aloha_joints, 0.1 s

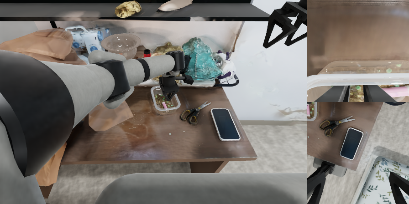R joints -94 57 -62 -83 57 89 -46, 477 -298 339, 13 14 -98, 35 -93 -9, 89. L joints -57 -4 -61 -53 -9 53 -65, 578 -19 21, -2 -6 -100, -98 -20 3, 17. Torso joints 578. Base. Camera 62 58 527, 69 -1 -72, 0 -100 1
[-0.997, -0.061, -1.067, -0.916, -0.155, 0.920, -1.133, 0.19, -1.637, 1.001, -1.088, -1.454, 0.998, 1.549, -0.800, 0.99, 0.578, 0.000, 0.000, 0.000]

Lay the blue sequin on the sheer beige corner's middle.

[-0.992, -0.062, -1.068, -0.919, -0.157, 0.922, -1.121, 0.19, -1.637, 1.001, -1.088, -1.454, 0.998, 1.549, -0.800, 0.99, 0.578, 0.000, 0.000, 0.000]
